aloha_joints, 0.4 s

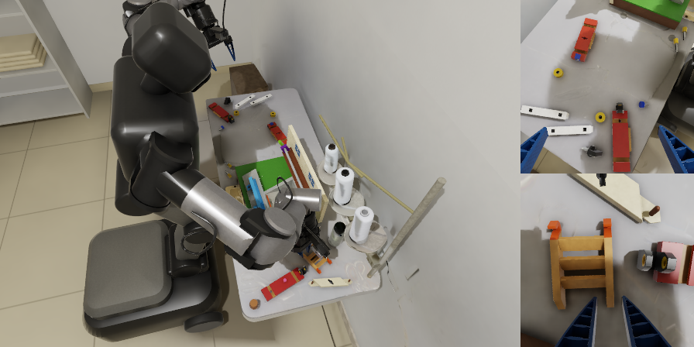R joints -62 -60 85 -95 124 -67 -143, 365 -293 35, 12 -23 -97, -90 -44 0, 24. L joints 34 85 33 -70 -49 -88 8, 235 519 283, 31 -53 -79, -87 -50 0, 101. Camera 115 -677 1085, 14 58 -80, 97 -23 0
[0.600, 1.484, 0.583, -1.227, -0.856, -1.542, 0.134, 1.00, -1.091, -1.046, 1.490, -1.651, 2.160, -1.176, -2.493, 0.23]

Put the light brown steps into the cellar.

[0.600, 1.484, 0.583, -1.227, -0.856, -1.542, 0.134, 1.00, -1.130, -1.034, 1.569, -1.623, 2.141, -1.121, -2.478, 0.24]
